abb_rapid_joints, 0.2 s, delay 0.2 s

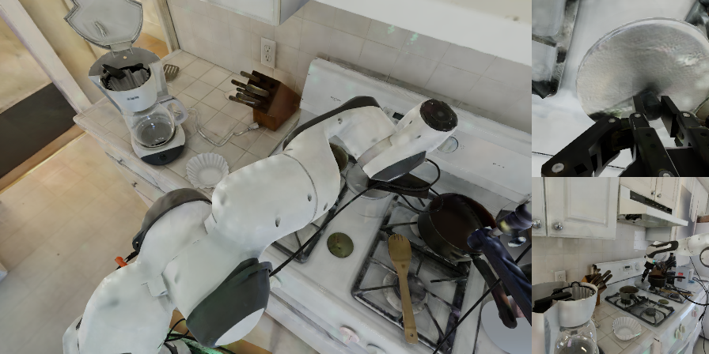R joints -30 31 -5 -78 17 121 -48, 662 -394 128, 29 4 -96, -13 99 0, 22. Camera 133 -242 779, 52 19 -83, 35 -94 0
MoveAbsJ [-29.9,30.7,-5.3,-77.6,16.9,121.1,-47.6], vmax, fine, tool0;
g_MoveTo 22.4;

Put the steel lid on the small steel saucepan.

MoveAbsJ [-27.7,29.3,-6.1,-76.2,14.6,117.1,-43.2], vmax, fine, tool0;
g_MoveTo 0.0;
